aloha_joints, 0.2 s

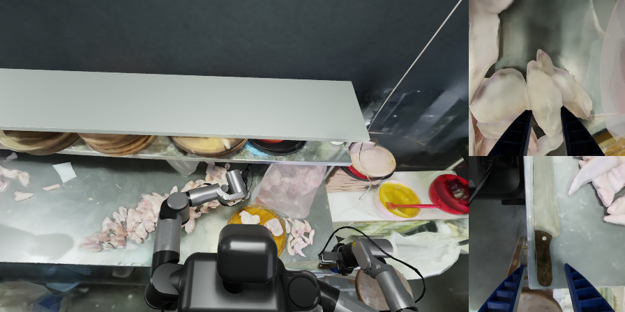R joints 69 -77 -55 -126 81 -71 1, 137 -438 76, 1 18 -98, 100 1 1, 45. L joints -85 25 -73 -73 -114 -73 -141, 477 -30 31, 30 -10 -95, -30 -95 0, 30. Camera -97 18 1280, 55 -1 -84, 2 -100 2
[-1.484, 0.439, -1.273, -1.277, -1.988, -1.278, -2.465, 0.30, 1.198, -1.343, -0.963, -2.207, 1.413, -1.241, 0.016, 0.44]

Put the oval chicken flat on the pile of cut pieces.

[-1.493, 0.455, -1.266, -1.302, -1.979, -1.294, -2.472, 0.00, 1.198, -1.343, -0.963, -2.207, 1.413, -1.241, 0.016, 0.45]
